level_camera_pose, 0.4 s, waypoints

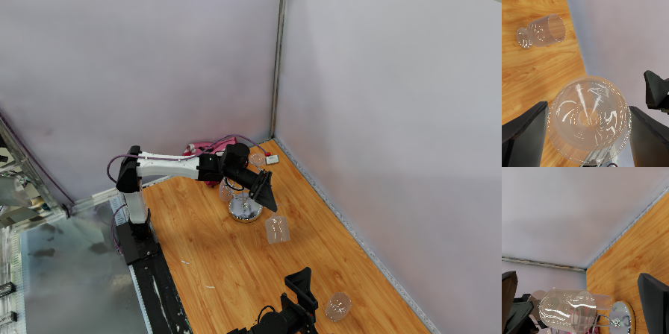R 151 820 296, 79 10 60, 15 92 -35, 92. L 75 843 556, 88 24 -42, -1 -85 -52, 56. Camera 1174, 0 76 65, 100 0 0
R538705324579510560515592465092 L519711389588524458499415448056

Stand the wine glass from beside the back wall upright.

R519705338557502582500600497093 L517706375592506461503400492016
